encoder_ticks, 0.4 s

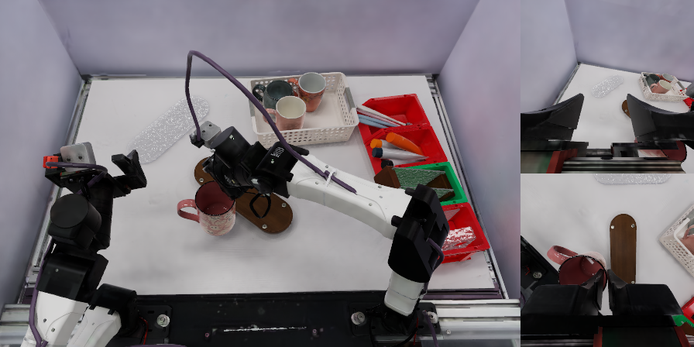R joints 57 102 91 -39 6 7, 257 75 184, 44 50 -75, 75 -66 0, 6. L joints -14 25 33 -6 -20 -8, 258 297 295, 99 11 3, 10 -98 15, 92. Camera -173 2 946, 52 -1 -86, -1 -100 0
2700,3206,3089,1610,2114,2127,6,1889,2337,2423,1984,1819,1954,92

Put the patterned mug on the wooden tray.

2722,3269,3088,1697,2134,2152,0,1889,2337,2423,1984,1819,1954,92
